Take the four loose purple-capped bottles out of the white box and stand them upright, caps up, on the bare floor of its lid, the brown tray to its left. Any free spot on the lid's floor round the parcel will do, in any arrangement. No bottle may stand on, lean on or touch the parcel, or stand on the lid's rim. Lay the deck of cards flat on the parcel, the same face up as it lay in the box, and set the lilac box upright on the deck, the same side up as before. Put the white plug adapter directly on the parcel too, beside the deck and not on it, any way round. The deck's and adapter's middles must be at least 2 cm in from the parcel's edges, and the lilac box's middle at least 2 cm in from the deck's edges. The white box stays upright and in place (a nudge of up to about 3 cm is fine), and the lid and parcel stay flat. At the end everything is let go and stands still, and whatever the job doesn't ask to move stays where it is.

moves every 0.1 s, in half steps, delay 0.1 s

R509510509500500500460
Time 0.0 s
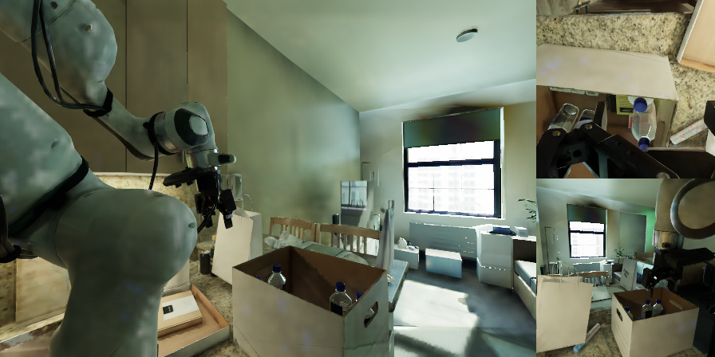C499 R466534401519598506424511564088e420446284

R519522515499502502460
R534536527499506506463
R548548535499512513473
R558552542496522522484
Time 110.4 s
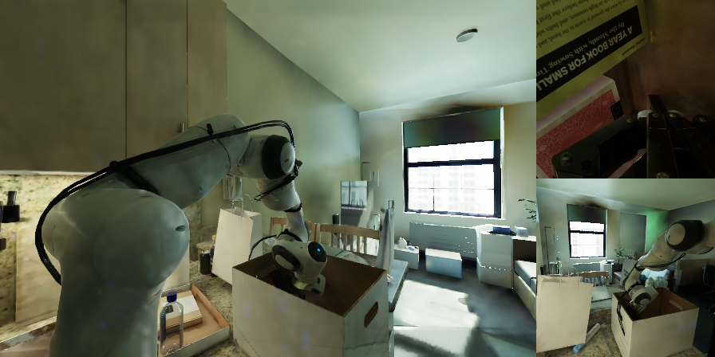C499 R518621476475575561459434564000e490482382

R509524513495504497500
R509524513495504497500
R509522513495504497500
R506520511495502497500
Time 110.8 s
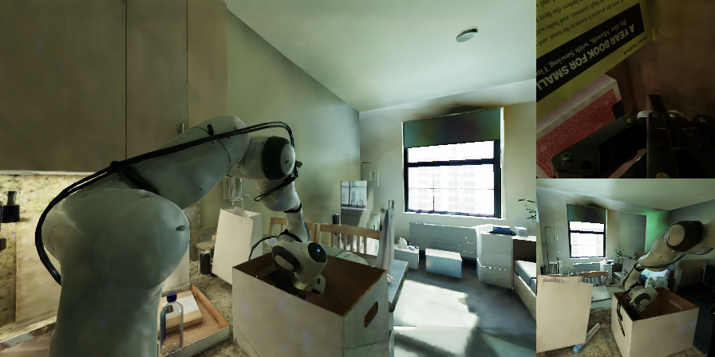C499 R519622476476575561459435564000e490483382

R505516509
R505510504
R502502501
hold
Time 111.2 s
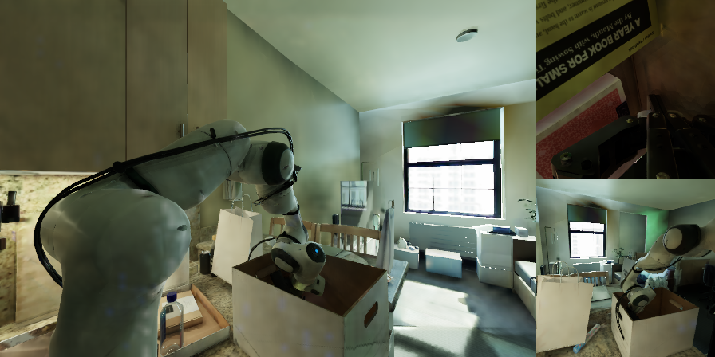C499 R519625478477577560459437566000e490486383

R499496497
R499496497
R499496497
R499496497
R499496497
R499496497
R499496497
R499496497
R496496498
R496496498
R496496498
R496496498
R496496498
R497496497
R497498497
R497498497
R498498495
R499498497
hold
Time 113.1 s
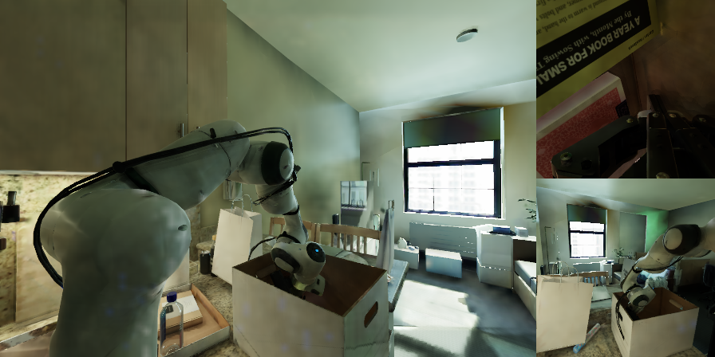C499 R519625478477577560459437566000e490486383

hold
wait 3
R516492485503498497500
R531484470506496492500
R549482456509494486500
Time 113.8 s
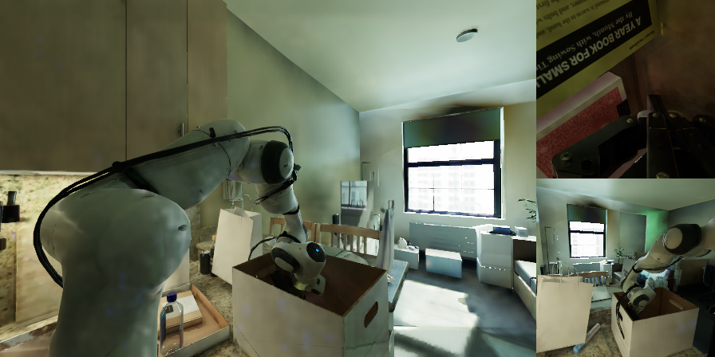C499 R520624477477577559459437566000e490485383

R560482446512492484500
R564482442514490480521
R562484443514490480521
R541488459511492485517
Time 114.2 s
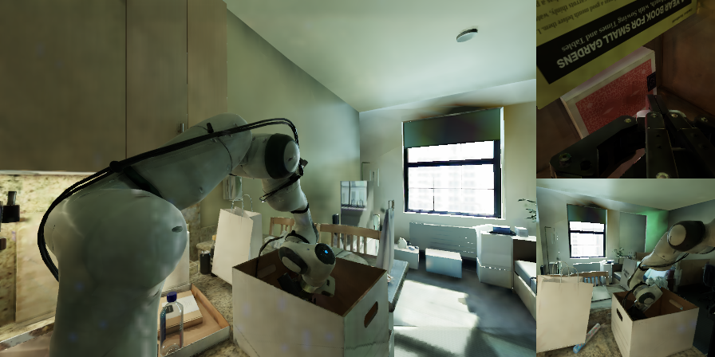C499 R529622469481577561452438562008e493482379

R533488467511492485507
R528490473509492484500
R527490475509492486500
R525492479508494488500
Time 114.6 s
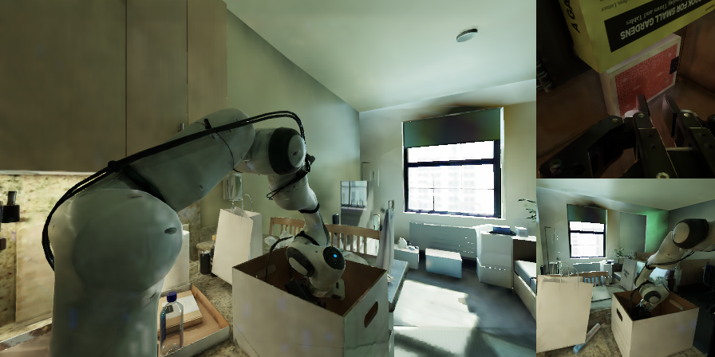C499 R535621463484576563446439558020e496480376

R524494482508494488500
R522498486507496490500
R518500489507496490500
R518502490506496492500
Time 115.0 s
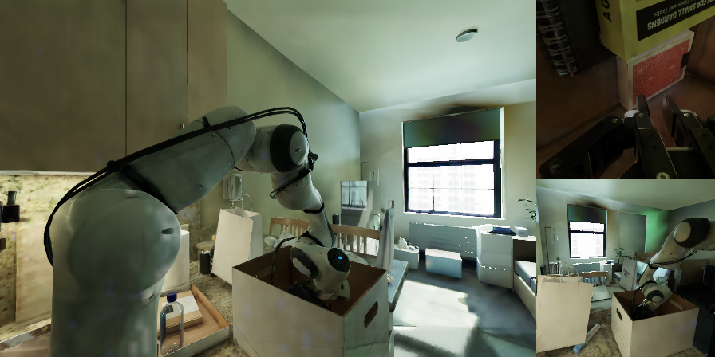C499 R538621460485575564443440556020e497479374

R517502492506496492500
R519502491506496492500
R518502495506496492500
R512502497505498494500
